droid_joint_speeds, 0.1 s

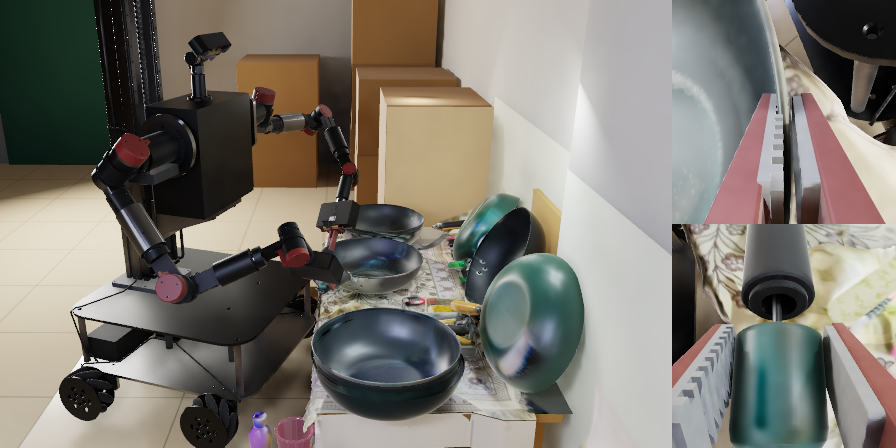R joints 135 -77 -118 -78 65 89 -51, 400 -85 136, 7 66 -75, 99 -11 0, 31. L joints 16 18 30 -105 47 -33 -58, 271 300 80, 1 -68 -73, -91 29 -28, 3. Camera 978 -1620 909, -32 88 -34, 94 34 0

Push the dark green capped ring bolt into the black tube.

[0.18, -0.19, -0.16, 0.07, -0.27, 0.11, 0.24, 1.00, 0.00, 0.00, 0.00, 0.00, 0.00, 0.00, 0.00, 1.00]
